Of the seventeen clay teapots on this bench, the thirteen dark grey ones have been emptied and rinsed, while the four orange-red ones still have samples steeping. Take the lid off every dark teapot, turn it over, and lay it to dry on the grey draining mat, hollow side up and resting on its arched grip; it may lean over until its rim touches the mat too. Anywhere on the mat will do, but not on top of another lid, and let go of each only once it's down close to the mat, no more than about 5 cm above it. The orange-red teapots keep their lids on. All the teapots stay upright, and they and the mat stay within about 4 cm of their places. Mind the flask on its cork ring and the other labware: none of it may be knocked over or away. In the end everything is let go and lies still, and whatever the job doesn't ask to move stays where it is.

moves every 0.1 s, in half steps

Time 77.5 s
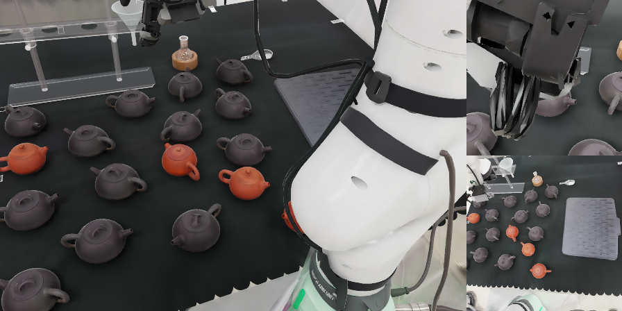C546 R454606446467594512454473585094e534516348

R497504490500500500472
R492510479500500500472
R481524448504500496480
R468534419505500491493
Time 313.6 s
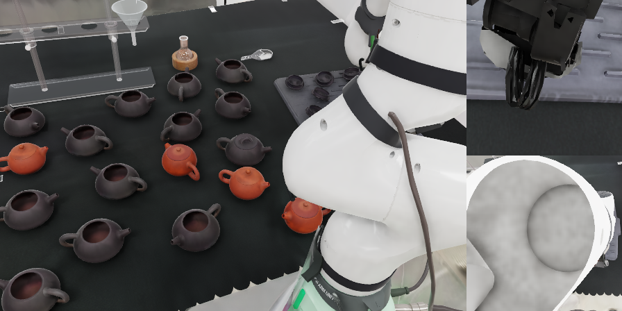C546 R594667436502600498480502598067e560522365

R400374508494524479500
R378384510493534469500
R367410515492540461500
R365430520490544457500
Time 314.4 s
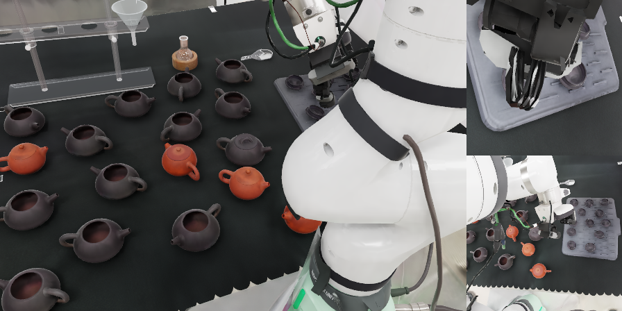C546 R555640437538591481521512597067e544519360

R372514545483556449500
R368522547481556450500
R368532547481554450500
R368538549481552450500
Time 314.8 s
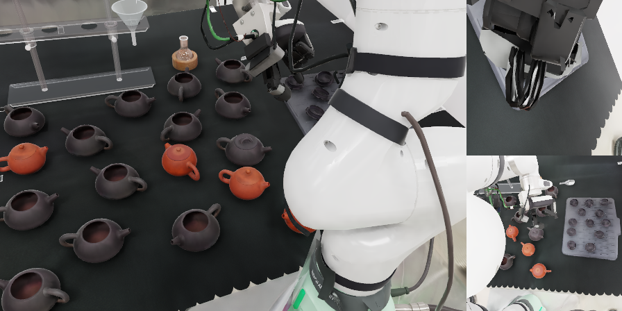C546 R535639439551577463547510587067e535530377

R372544547483550451500
R378548546485546453500
R396550545488540461500
R412550541491534467500
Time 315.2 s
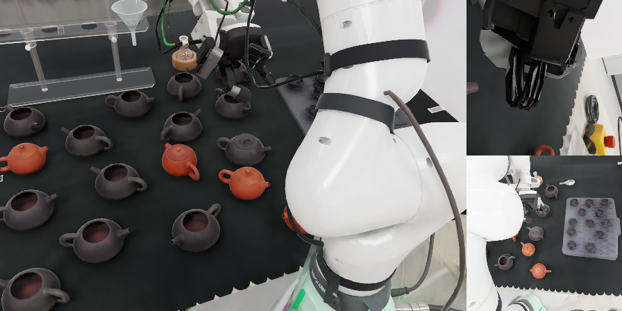C546 R517644442556563447566505575067e526549393

R437544536493524475500
R457536530496518480500
R476526524499512486500
R486516518499510490500
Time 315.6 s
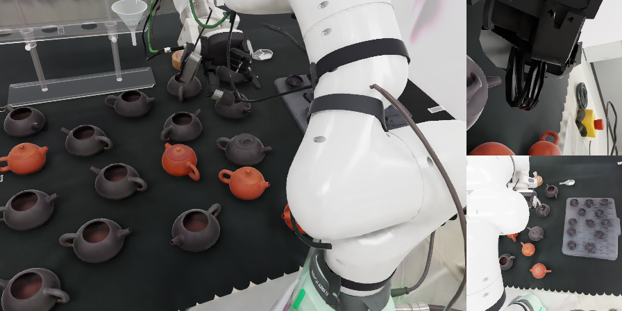C546 R510647444557557441571502571067e521562399

R493510513499508494500
R497508510501506494500
R499510508501506494500
R499512506499506494500
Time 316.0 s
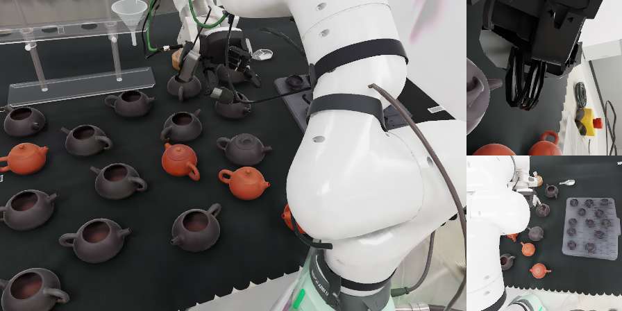C546 R510647445557557441572501570067e521564400

R498514504499504494500
R498512504
R498510502
hold
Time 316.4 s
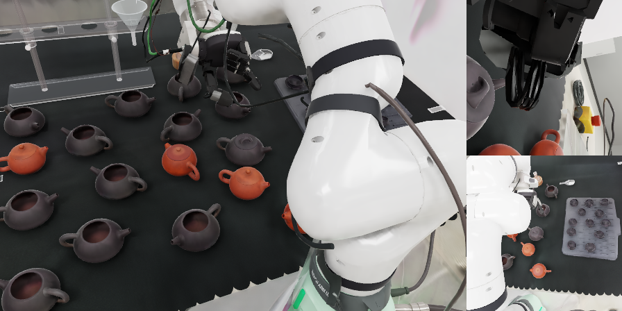C546 R510649446557555440573500569067e520567401

hold
R500494500
R502494500
R502496498
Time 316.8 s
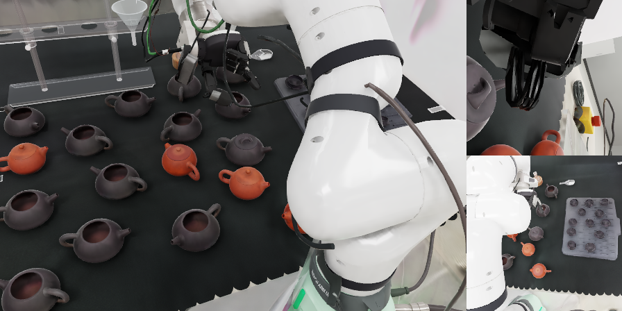C546 R509649446558555440573499569067e520567401

R502496498
R502496498
R502496498
R502496498
R502496498
R502498496
R502498496
R502500496
R502500496
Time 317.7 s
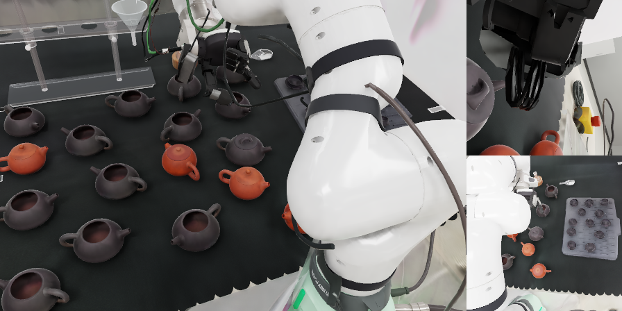C546 R509649446558555440573499569067e520567401

hold
hold
hold
hold
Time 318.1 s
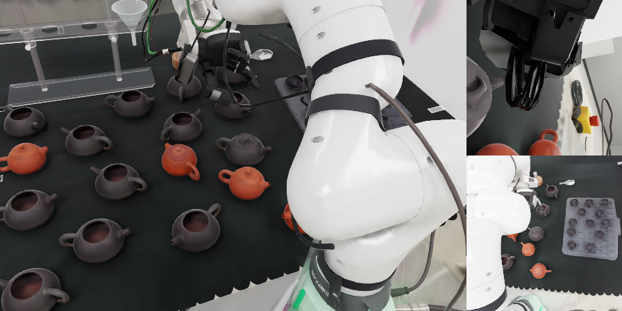C546 R510648446558555440573499569067e520566400

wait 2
R499510494
R499516486
R497536466498500498500
R497552446496500496500
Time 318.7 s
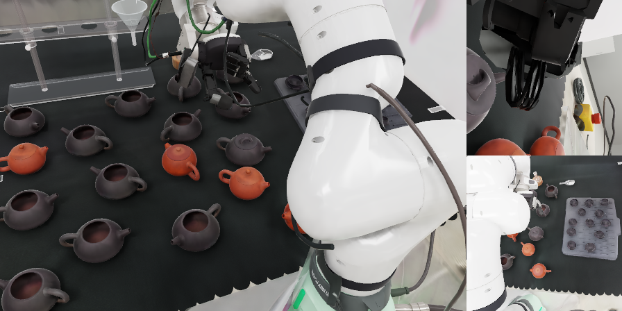C546 R509651443557555439573500568067e520566400

R501570432493500493500
R506580421493500491500
R509578431495498492500
R512570442497498494500
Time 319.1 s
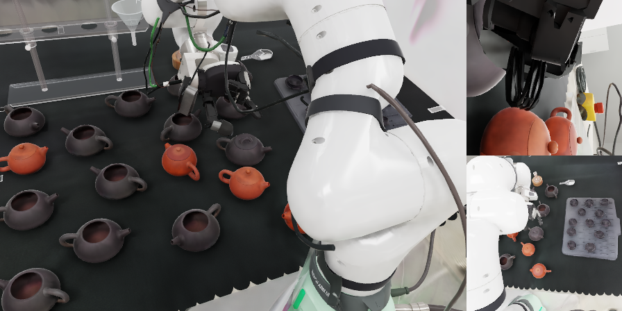C546 R510663433559550437573501568067e519565399

R512554463
R510542477
R507530489
R502524496
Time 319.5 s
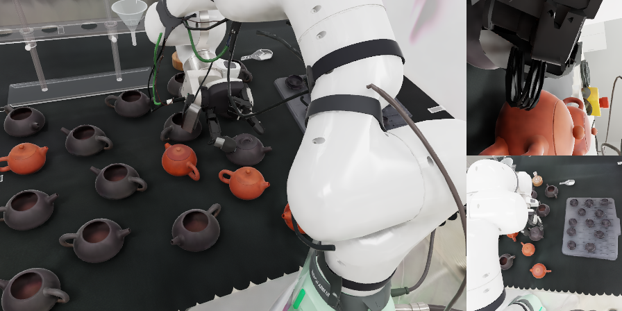C546 R512670428559549436574501568067e519565399

R498514500
R496510502
R496506504
R496506504
R496506504
R496506504
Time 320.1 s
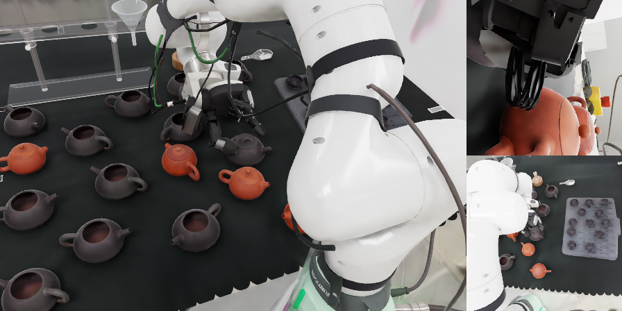C546 R513671428559549436574500568067e519565399

R496506504
R496504504
R498504504
R500502504
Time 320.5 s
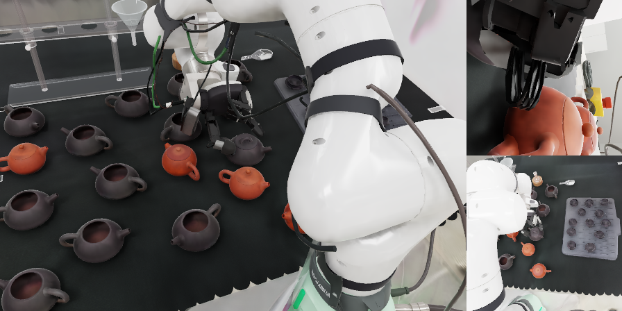C546 R512671428559550437573500568067e518565399

R502502504
R502502504
R502502504
R500502504
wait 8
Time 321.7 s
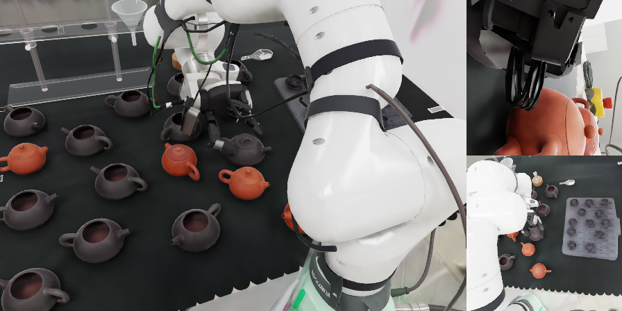C546 R512671429559550437573499568067e518565399

hold
hold
hold
hold
R500498498498500500465
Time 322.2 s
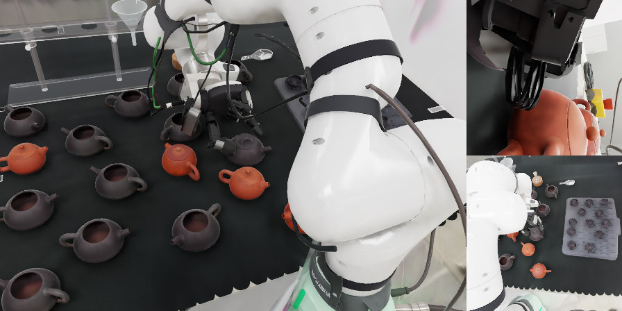C546 R512672429560550437573499569064e518566399

R500500498498500500465
R500500498498500500475
R500502498500500500483
R502502498500500500483
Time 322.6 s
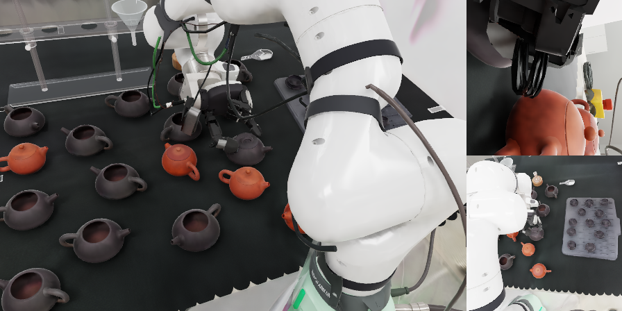C546 R512671429560550437573500569054e518566399

R502502498500500500483
R502494498
R502486498
R502466500
R502446502
R507424511502502502490
R512406519508502503490
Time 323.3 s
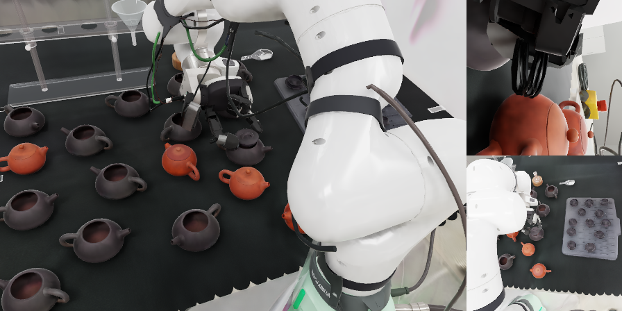C546 R512667430560549437572500569054e519563398

R529402531523506510490
R546406538536510516490
R570416541551514525490
R590426539563516530490
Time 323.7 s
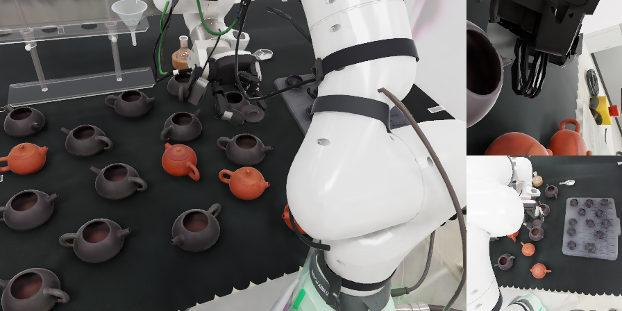C546 R515657437555561443574496567054e523553395

R610438531570518533490
R621444522574518535490
R630454513576518537490
R633462507576518537490
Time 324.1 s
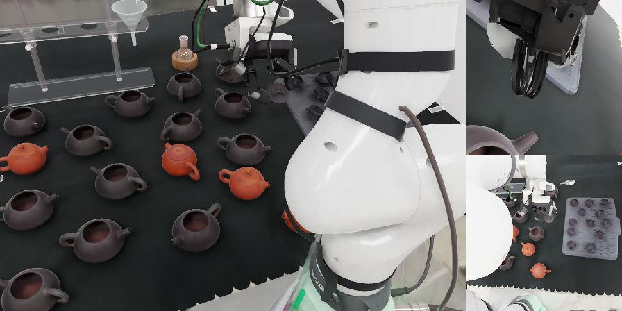C546 R531650448539586465580487558054e535532380

R635472502576520537490
R635478499574520537490
R632486497572522539490
R632488495572522539490
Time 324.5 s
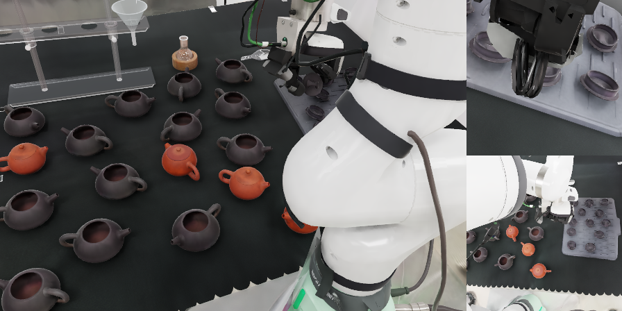C546 R555648454519598502587482546054e546519361

R628492495568522537490
R624494494564522534490
R614496493557520528490
R606498493553520525490
